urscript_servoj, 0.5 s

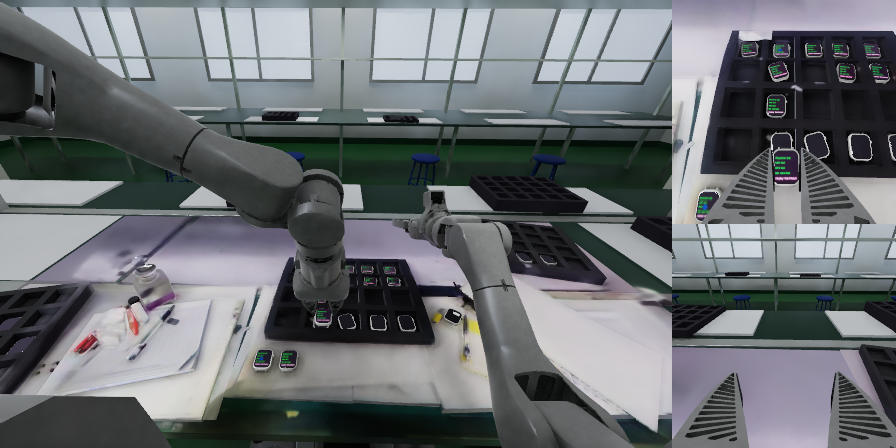R joints -67 0 -1 -103 0 -55 -1, 515 -228 118, 90 -1 -43, 0 -100 1, 119. L joints -27 34 126 -131 -162 -11 63, 190 50 80, 34 1 -94, 0 -100 -1, 34. Base. Camera -240 24 553, 86 0 -51, 0 -100 1
servoj([-1.1681, -0.0003, -0.0100, -1.7900, -0.0029, -0.9679, -0.0108]) # right
rq_move(2) # right
servoj([-0.4799, 0.5884, 2.1940, -2.2940, -2.8334, -0.1979, 1.1072]) # left
rq_move(183) # left
set_base([0.000, 0.000, 0.0000])

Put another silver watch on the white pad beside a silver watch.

servoj([-0.4936, 0.5313, 2.4439, -2.5723, -2.6586, -0.5728, 1.0430]) # left
rq_move(193) # left
set_base([0.000, 0.000, 0.0003])
